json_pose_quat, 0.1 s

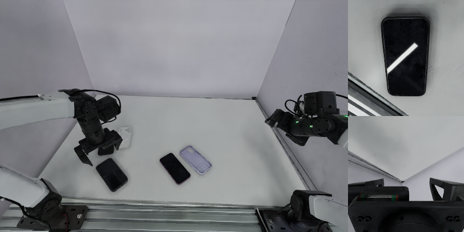R 272 -399 202, 70 4 -71, 36 84 40, 99. L 178 271 134, 0 0 -100, 70 -72 0, 99. Camera -198 11 652, 76 0 -65, 1 -100 2
{"right": {"position": [0.272, -0.399, 0.202], "rotation": [0.360, 0.251, 0.890, 0.122], "gripper": 0.099}, "left": {"position": [0.178, 0.271, 0.134], "rotation": [0.000, 0.927, 0.376, -0.001], "gripper": 0.099}}

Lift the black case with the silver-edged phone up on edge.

{"right": {"position": [0.273, -0.399, 0.202], "rotation": [0.360, 0.251, 0.890, 0.121]}, "left": {"position": [0.181, 0.273, 0.121], "rotation": [0.001, 0.927, 0.376, -0.001]}}
